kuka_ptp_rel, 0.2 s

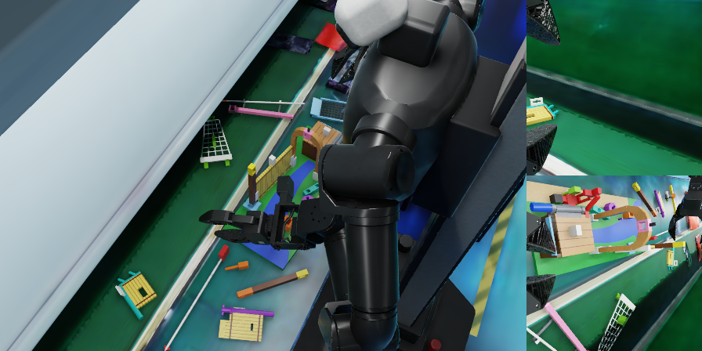R joints 6 -105 59 -104 -46 -46 27, 234 -317 189, 26 78 -57, 95 -31 0, 22. L joints 26 38 -44 -134 -51 71 19, 334 259 154, 92 25 -32, -27 -22 -94, 84. Camera -68 731 1265, 26 -50 -83, -89 -46 0

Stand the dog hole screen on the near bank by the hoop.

R: GRIP(22.0)
L: PTP_REL {A1 0.82, A2 -1.45, A3 4.17, A4 -1.13, A5 -1.07, A6 0.06, A7 -4.37}
L: GRIP(84.3)
